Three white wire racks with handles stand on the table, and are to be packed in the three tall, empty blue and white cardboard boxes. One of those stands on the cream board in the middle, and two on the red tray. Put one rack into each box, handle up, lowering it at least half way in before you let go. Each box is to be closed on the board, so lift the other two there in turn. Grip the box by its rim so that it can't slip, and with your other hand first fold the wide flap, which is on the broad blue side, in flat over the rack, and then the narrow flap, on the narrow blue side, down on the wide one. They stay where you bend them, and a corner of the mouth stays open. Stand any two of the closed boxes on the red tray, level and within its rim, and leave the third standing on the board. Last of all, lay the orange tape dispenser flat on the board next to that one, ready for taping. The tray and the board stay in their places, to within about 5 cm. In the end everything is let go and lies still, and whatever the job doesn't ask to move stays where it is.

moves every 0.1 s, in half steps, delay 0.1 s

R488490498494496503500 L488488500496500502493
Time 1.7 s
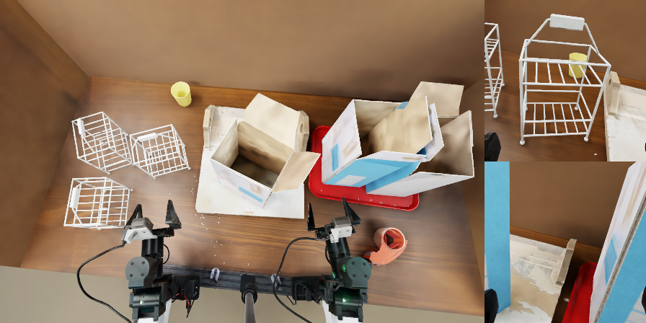C571 R561678281489505599598483512095 L434680281491507599598484510095

R473478495491494505500 L473476497493498505493
R444440487481488510489 L453450496485500510482
R425400479478486515489 L445420495484506514485
R418378472474490517486 L435404498484516516478
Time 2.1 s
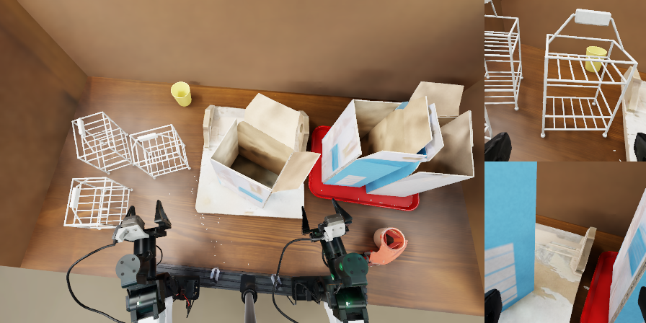C571 R553677279478518596596487525088 L425678279482515597597487520078

R422376469470494520491 L436402500484526518484
R421376468468500520487 L423404498488534520489
R419374468468504522491 L411402497495540521500
R412372473471510524487 L406418488502542520500
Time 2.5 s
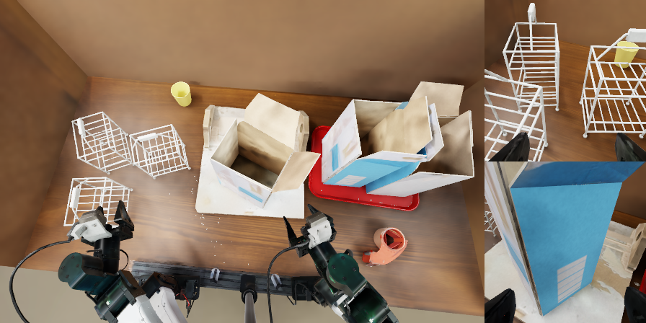C571 R531659269459541581589499545069 L402665277479530593597493524056

R409370479473516524490 L405436482511542521500
R412380503480524521489 L423458479517538520500
R418388524486530520494 L437470482519532520500
R429406557494538513500 L462474489517526520500
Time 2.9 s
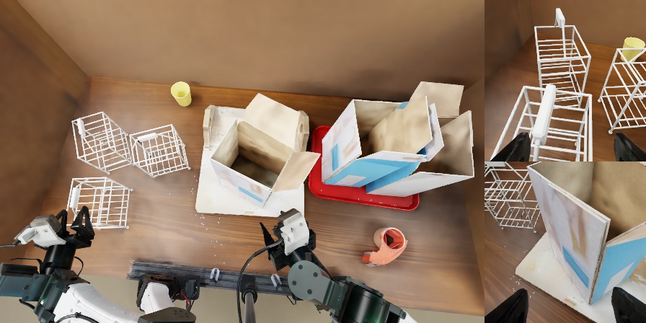C571 R513643267460553574590509542054 L384664273491530595599492512056

R431418579499542508500 L473472493516520518500
R437446611502548500500 L490470497514514516500
R444462634505554495500 L496472499509510511500
R457484653507558493500 L500474500509506507500
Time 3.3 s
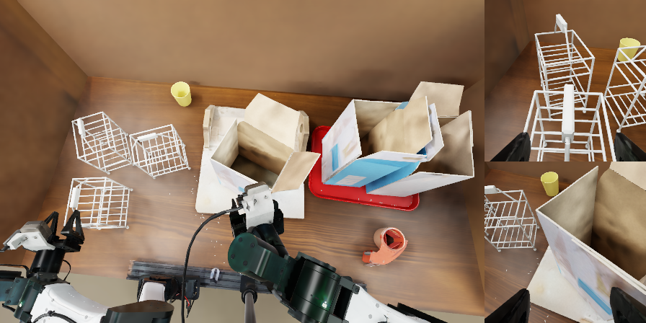C571 R499636280474557578596508527054 L381664272495527596600496506056

R462498660509558491500 L496474500507504507500
R472508651513552492500 L496478500507504505500
R477510642515548494500 L498480498506504503500
R490508616518540496500 L496482499506504503500
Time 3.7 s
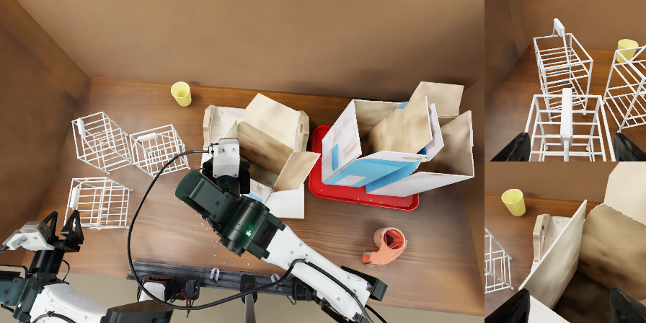C571 R489642308502558581600499499054 L381662272496525597600499505056

R494504597518536498500 L498488500
R504496566516526498500 L500496500
R508490547514522500500
R512484529512516500500
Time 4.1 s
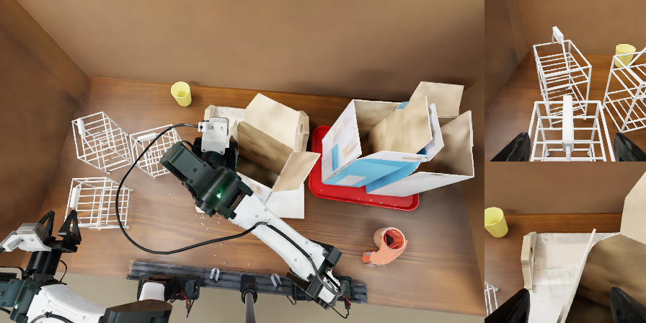C571 R486646320513555583599497487054 L381660272497523597600500503056

R512482519510512503500
R514484512508510501500
R513486510508508501500
R513486510508508501500
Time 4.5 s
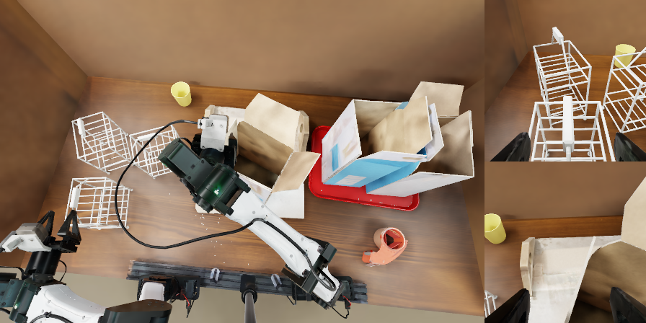C571 R486645321514553583599498485054 L381660272497523597600500503056

R513488510506508499500
R511490509504506500500
R507492505
hold
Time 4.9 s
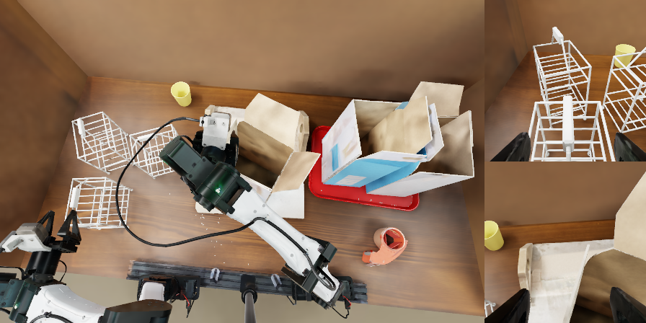C571 R488643322516551584598499482054 L381660272497523597600499503056

hold
hold
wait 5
R499518510496500500500
R502532520492500501500
